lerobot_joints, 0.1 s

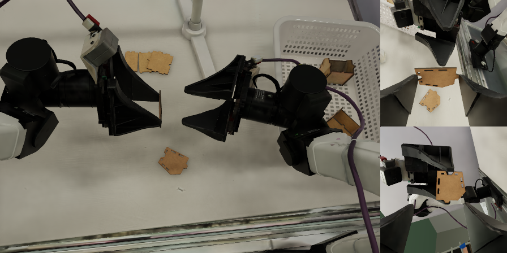R joints 18 90 30 51 -55 101, 273 -49 188, 28 95 -11, -34 0 -94, 74. L joints -24 94 39 50 65 -20, 271 15 180, 3 -100 -3, -91 -4 42, 60. Camera 21 5 719, 37 -9 -93, -2 -100 9
{"right_j1.pos": 18.1, "right_j2.pos": 90.3, "right_j3.pos": 30.0, "right_j4.pos": 50.5, "right_j5.pos": -54.8, "right_j6.pos": 100.8, "right_grip.pos": 85, "left_j1.pos": -23.6, "left_j2.pos": 94.1, "left_j3.pos": 39.3, "left_j4.pos": 50.3, "left_j5.pos": 64.6, "left_j6.pos": -20.4, "left_grip.pos": 69}

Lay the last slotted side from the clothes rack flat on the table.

{"right_j1.pos": 18.1, "right_j2.pos": 90.3, "right_j3.pos": 30.0, "right_j4.pos": 50.4, "right_j5.pos": -54.8, "right_j6.pos": 100.8, "right_grip.pos": 86, "left_j1.pos": -23.6, "left_j2.pos": 92.6, "left_j3.pos": 41.2, "left_j4.pos": 51.0, "left_j5.pos": 66.0, "left_j6.pos": -19.6, "left_grip.pos": 57}
